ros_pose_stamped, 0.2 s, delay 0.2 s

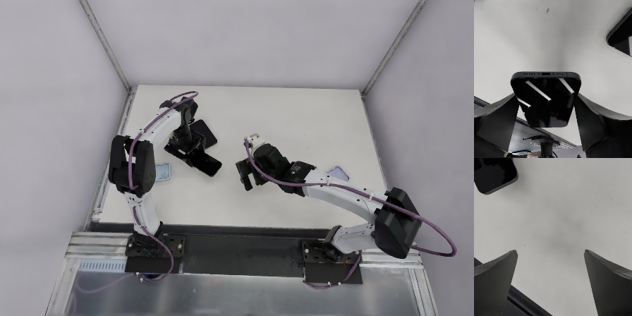R 235 -27 135, 55 47 -69, 58 -81 -8, 89. L 323 193 85, 0 2 -100, 85 -52 -1, 72. Camera -168 14 949, 49 2 -87, 3 -100 0
right_pose: {position: {x: 0.2347, y: -0.0275, z: 0.1348}, orientation: {x: -0.881, y: -0.265, z: -0.361, w: 0.156}}
right_gripper: {position: 0.0892}
left_pose: {position: {x: 0.3226, y: 0.1934, z: 0.0853}, orientation: {x: -0.872, y: -0.490, z: -0.006, w: 0.010}}
left_gripper: {position: 0.0715}

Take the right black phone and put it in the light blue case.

right_pose: {position: {x: 0.2398, y: -0.0899, z: 0.1094}, orientation: {x: -0.932, y: -0.138, z: -0.314, w: 0.120}}
right_gripper: {position: 0.0897}
left_pose: {position: {x: 0.3146, y: 0.2296, z: 0.0779}, orientation: {x: -0.842, y: -0.539, z: -0.001, w: 0.006}}
left_gripper: {position: 0.0551}
